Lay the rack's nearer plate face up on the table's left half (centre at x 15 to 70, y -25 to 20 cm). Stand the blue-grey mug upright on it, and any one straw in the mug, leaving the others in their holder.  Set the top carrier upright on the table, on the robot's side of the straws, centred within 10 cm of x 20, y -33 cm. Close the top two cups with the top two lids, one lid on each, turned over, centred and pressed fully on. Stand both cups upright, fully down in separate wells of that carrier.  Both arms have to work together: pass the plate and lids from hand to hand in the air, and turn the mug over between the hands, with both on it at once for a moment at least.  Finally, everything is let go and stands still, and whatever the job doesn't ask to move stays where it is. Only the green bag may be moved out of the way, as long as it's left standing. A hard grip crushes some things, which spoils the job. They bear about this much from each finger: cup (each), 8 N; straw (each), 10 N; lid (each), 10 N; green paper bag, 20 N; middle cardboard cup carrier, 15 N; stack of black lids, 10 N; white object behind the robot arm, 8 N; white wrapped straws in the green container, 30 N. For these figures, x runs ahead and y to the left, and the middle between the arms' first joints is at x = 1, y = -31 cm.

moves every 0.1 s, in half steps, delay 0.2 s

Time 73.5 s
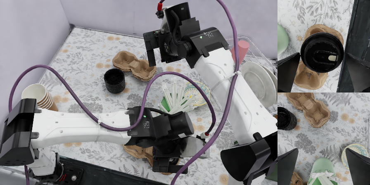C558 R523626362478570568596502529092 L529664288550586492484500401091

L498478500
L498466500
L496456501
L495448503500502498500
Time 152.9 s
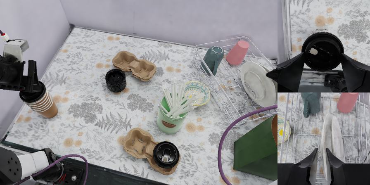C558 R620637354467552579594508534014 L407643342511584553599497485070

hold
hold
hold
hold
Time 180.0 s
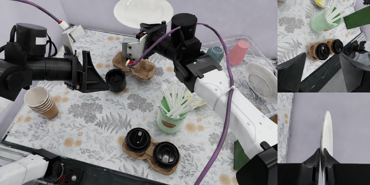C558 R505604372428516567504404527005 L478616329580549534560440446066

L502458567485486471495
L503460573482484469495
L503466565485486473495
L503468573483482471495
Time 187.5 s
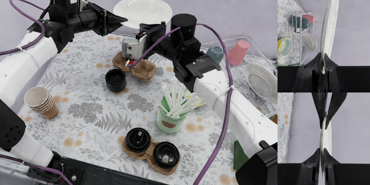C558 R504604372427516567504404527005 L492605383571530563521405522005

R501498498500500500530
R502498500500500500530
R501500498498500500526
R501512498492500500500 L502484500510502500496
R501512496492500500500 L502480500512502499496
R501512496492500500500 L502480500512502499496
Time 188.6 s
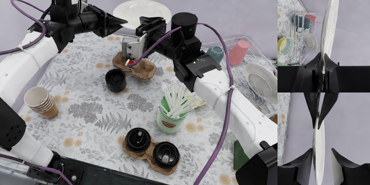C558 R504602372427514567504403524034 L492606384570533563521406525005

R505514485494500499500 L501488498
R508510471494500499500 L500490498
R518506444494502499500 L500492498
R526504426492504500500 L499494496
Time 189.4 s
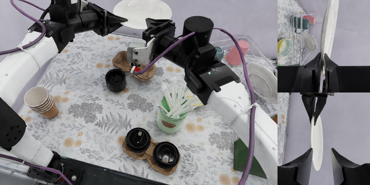C558 R509592358427509568508403522034 L492605384571531564521405522005

R557586515459536524540 L480522509498490500496
R568592535457538527540 L463544517498480500496
R575590546459538528520 L447564527498470500496
R566578544468532522515 L449552527498472500496
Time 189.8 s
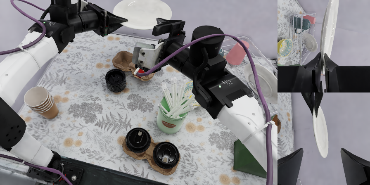C558 R515597355435512575522409534077 L492607384570531564521405523005

R566576546470532522506 L441546537500466500496
R565578546473530523500 L439540539503462497496
R558578544474526521500 L444536534505466497496
R567590550470528522500 L440546533503462497496
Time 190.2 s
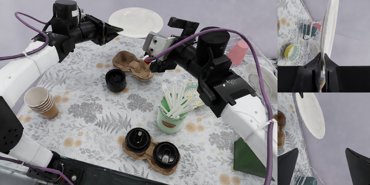C558 R525601359445514582539417540091 L485618387562535571521406527005

R568596554468530522500 L435548538503460497496
R562596553469526518500 L440538535503462497496
R567606558467528518500 L435540536503460495496
R569608558466528520500 L431540537505458497496
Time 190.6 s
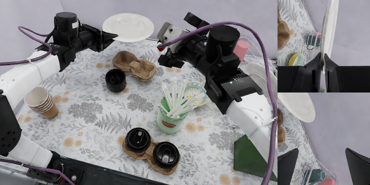C558 R534604363454516588553426541091 L479629390551537578519407532005

R563600551470526520500 L437536536507462496496
R570598551468528520500 L431544537505460497496
R572594551468528522500 L427546540505458497496
R567588548470526520500 L431542539505462495496
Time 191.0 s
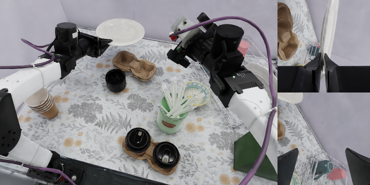C558 R543612368463521591565436541091 L472637392539538584516407534005

R575590548468526522500 L427554540503460497496
R577592545468528522500 L424566543501458498496
R569586541470524520500 L429568540500462498496
R571592541468526522500 L425576538498460499496
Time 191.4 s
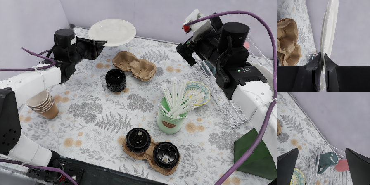C558 R554617374472526592576448538091 L465641396528535589511406533005

R573596540466526522500 L423576539498458499496
R566592536468524522500 L428566536501460498496
R572598536466526522500 L426570534501458498496
R576602535465528525500 L423574533501456498496
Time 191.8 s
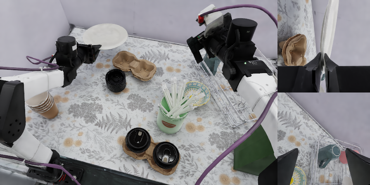C558 R564622379480532592585460533091 L458652400515538591507407537005

R565594532468524522500 L431566529501458498496
R571600532466528522500 L432574526501458498496
R571606530463528525500 L433580522501456498496
R560596527466524522500 L441566518503462497496
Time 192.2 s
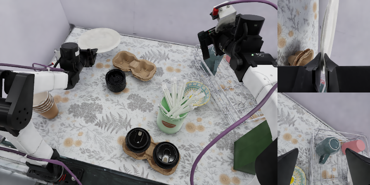C558 R573628383487540591593472526091 L451661404503539592503408539005

R559602525466526522500 L447570513502464500496
R552604520466524520500 L456564506502470500496
R546598522468524520500 L462558505504472499496
R541592517471520517500 L466550502503476497496
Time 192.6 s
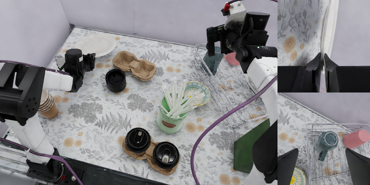C558 R581633387492547588597485517091 L447671406492539592499408539005

R536592512473518515500 L471546499503480497496
R528588512474516512500 L475540498503482497496
R524582515476514512500 L477536497504484499496
R522582513478514509500 L478536495502486500496
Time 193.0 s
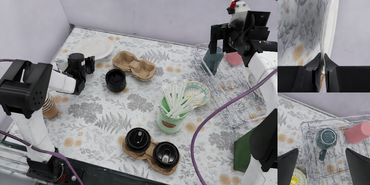C558 R584637390495553585599493510091 L445676407488538592497408538005

R523582511478514509500 L480538493500486500496
R525582509478514509500 L480538493500486500496
R525580510478512509500 L480540493498486500496
R525578509479510507500 L481538490498488499496
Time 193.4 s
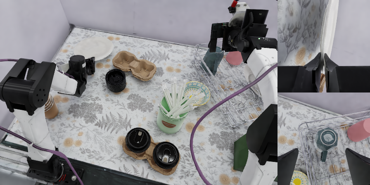C558 R585639392496556583600498505091 L445679407487537592497407537005

R524574505481508505500 L481534490498488499496
R518572500482506502500 L483528490498488499496
R516566500484506502500 L483524490500488498496
R516564500486504501500 L483524490498488499496
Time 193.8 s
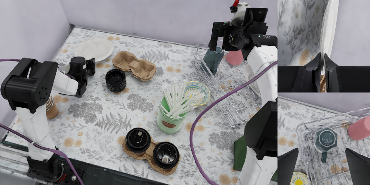C558 R586641393497558581600501503091 L445680407486537592497407537005

R517562502485504499500 L481524490498488500496
R515560501487504499500 L481526490498488500496
R510544500490502500500 L483526490498490500496
R504518499 L488518493498492500496
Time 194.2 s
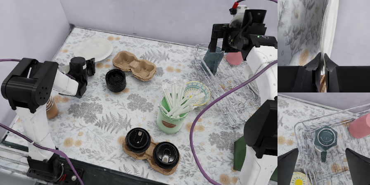C558 R587647393498562579600502501091 L444681407485537592496407536005

L495506497
R500494500
R498494500
R498494500
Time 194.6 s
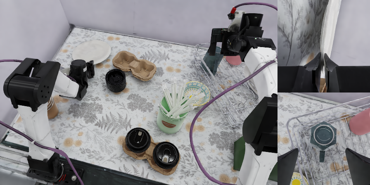C558 R588650393499564577600502500091 L442683406481537591494407537005

R498494500
R498494500
R498494500
R498494500
R500494500
R500494500
R500498502 L502500500500502500524
R501500504502502500500 L502500500500502500524
R502506508 L502502500498502500520
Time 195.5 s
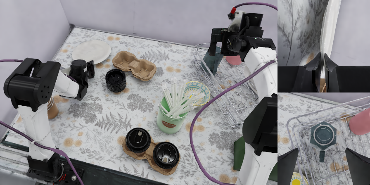C558 R588650393499564577600502500091 L442683406481537591494407536007

R503512512502504500500 L501514496492502502500
R502520516502506500500 L501518494490502502500
R503526520502508500500 L501518494490502502500
R504534524502508500500 L502516483490502500500
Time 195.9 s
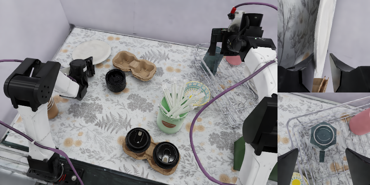C558 R588649393499563577600502500091 L442681407481534592494406533028

R502542524500508500500 L504510474492502500500
R500544527500508500500 L508502455
R498540527500508500500 L512496438
R496534528502506500500 L514480431
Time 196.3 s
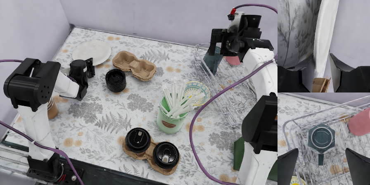C558 R589653395501564577600502497091 L442683405482537591494407537028

R495528530 L512468431
R496522528 L503440452
R494518528 L494428466500494502500
R494520526 L489426478495492503500
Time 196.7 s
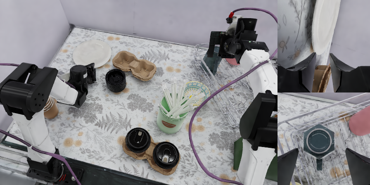C558 R590657397503564577600502494091 L446678395485536592494407535028

R493516522 L487464479489492505500
R493518520 L490478482483494506500
R494518520 L490484486481496507500
R493516520 L491478488481496507500
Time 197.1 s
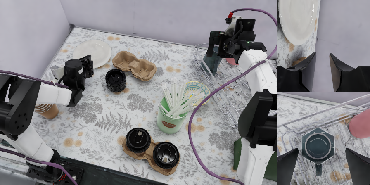C558 R591659399503564577600502494091 L446662394485530594492405530028

R494516520 L491466490487496505500
R492516518 L492476492487496505500
R494516518 L491494490485496506500
R492518518 L491504490483496506500
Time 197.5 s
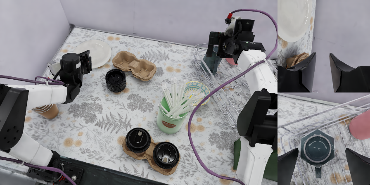C558 R591660400503564577600502494091 L446653393484531594492405530028

R492518518 L492506492485496506500
R492516518 L492500494489496505500
R494518516 L492498494491496504500
R494518516 L492496494491496504500
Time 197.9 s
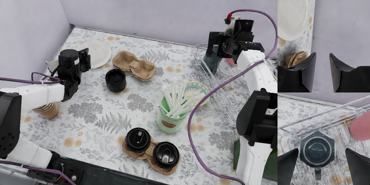C558 R591661401503564577600502494091 L446651393484534593493406533028

R494518516 L495494495491496504500
R491518514 L495498495491496504500
R491516513 L493504496491496504500
R493514512 L493512496491496504500
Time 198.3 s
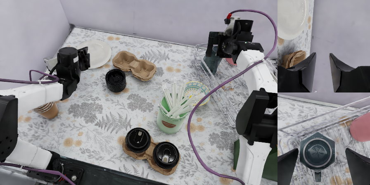C558 R591662401503563577600503494091 L446649392484534593493406533028

R493514512 L493514496491496504500
R492514510 L493512498493496504500
R492514510 L493510498493496504500
R491510506 L493508498495496503500
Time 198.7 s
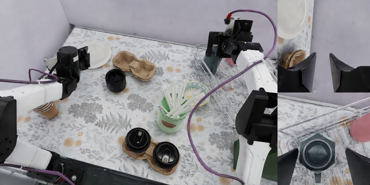C558 R591662402503563577600502494092 L446649392484535592494406535028

R493504504 L495506497
R496498501 L498506499
R500494500
R502496500
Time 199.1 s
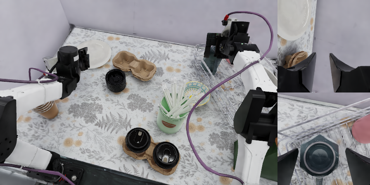C558 R590664403504563577600502494092 L445650392482537591494407537028

hold
hold
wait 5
R500496498500500500460
R498496499500500500460
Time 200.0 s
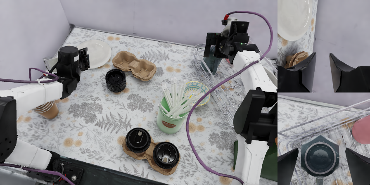C558 R590664403504563578600502493092 L445650392482538591494407537028

R498498499500500500460
R500496498500500500460
R500496498500500500460
R500496498500500500460
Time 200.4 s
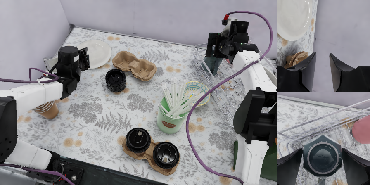C558 R590664403504563577600502493075 L445650392482538591494407537028

R498496499
hold
R500486498
R501474498
R500452498
R500430498
R499422504
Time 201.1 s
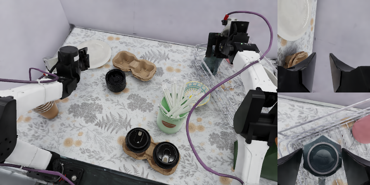C558 R590664402504565576600502493075 L445650392482537591494407537028

R501424512508500498490
R500454510506500499490
R502478508
R501496506
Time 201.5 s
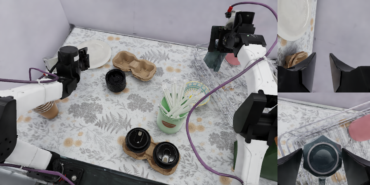C558 R590653402504564577600502493075 L445650392482537591494407537028

R502496510
R501488514508500498490
R502482516510500498490
R502478518510500498490
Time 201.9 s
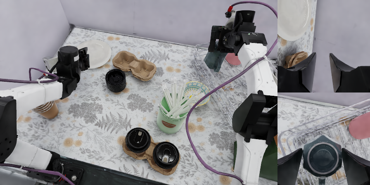C558 R589655401504567574600502493075 L445650392482537591494407537028

R504478516510500498490
R504480516510500498490
R502488508506500499490
R501492504
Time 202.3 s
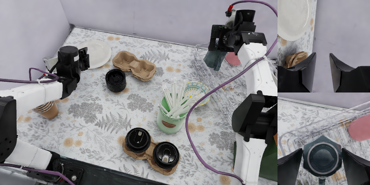C558 R590653402504565576600502493075 L445650392482537591494407537028

R500494502
R502496500
hold
hold
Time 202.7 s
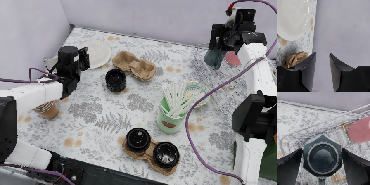C558 R590653403504563577600502493075 L445650392482537591494407537028

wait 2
R499478488 L505494497500504500540
R497460478 L513488493502508500540
R495434462503504503490 L518484490504512499540
R492410448506508507490 L521478487506514499526
R489384437509510510490 L523474484506514499521
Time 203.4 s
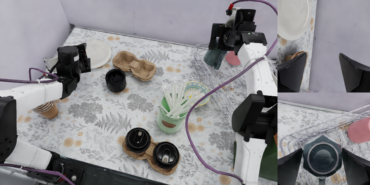C558 R590653403504564577600502493075 L446650392483537591494407537070

R490386451511510510490 L519474485506512501510
R485382452513512513490 L523474482506514501500
R479400447510514516490 L526474479507516502500
R473412439507516521490 L529470477509520502500
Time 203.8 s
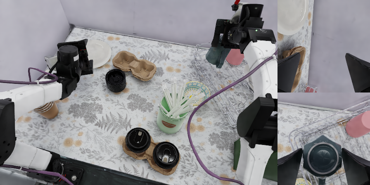C558 R589639397505560580599505490075 L449647391488535593494406535091

R475436448504512518490 L524474480507518502500
R463428449507510519490 L524476478507518502500
R455424451509510522490 L527478477507520502500
R448420445508510527490 L531474474509522504500
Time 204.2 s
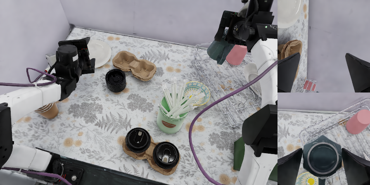C558 R586630392506557582598512484075 L452644390494533594495405532091

R458430454508508523490 L525478477507518504500
R449426459510506526490 L527476477509518504500
R443430460509506531490 L529476477507520504500
R431434459508504535490 L533474474509522502500
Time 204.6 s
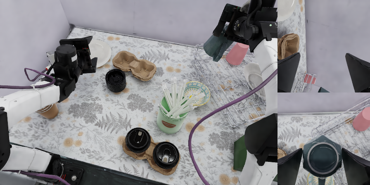C558 R581620387504553585596522482075 L456640388501530595496405530091

R413436463510502541490 L536468469511524502500
R402442468511500547490 L539464466511526502500
R414452475510498543490 L535470467511524504500
R409460489513496546490 L537468466511526504500
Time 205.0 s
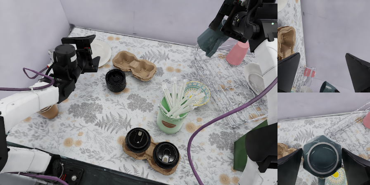C558 R571613384499550587591536480075 L460636386510526596498404527091

R405464500516494550490 L539468464511528504500
R420466503515494544490 L533474467509524504500
R411466505515490548490 L537470464511526504500
R405460508518488551490 L540466460513528501500
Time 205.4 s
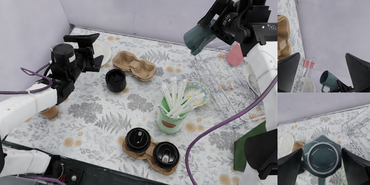C558 R560614384490547588583552481075 L465632383520522595499403523091

R423462506517490543490 L533472465511524502500
R412464502515488548490 L536466463513526501500
R406460504516486552490 L538464460513526503500
R424462502515488544490 L531470466511522504500
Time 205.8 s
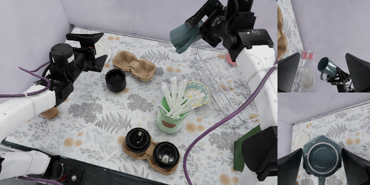C558 R550615386480542589574566485075 L470628379529519594500402520091

R415462498514484548490 L534462463515524503500
R411460497514482552490 L538458460515526503500
R400466495512482559490 L544452459516530500500
R390470489511478563490 L547442456518534500500
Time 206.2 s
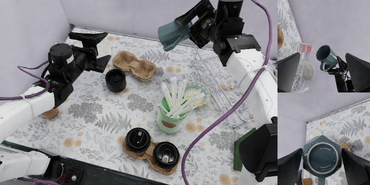C558 R540615388470534589560579490075 L475625376538516591501401517091

R387466484509476566490 L546436460520534499500
R391462481509476566490 L547428464524534498500
R423462486508482552490 L536436471522526499500
R431464486505482548490 L533444482520526499500
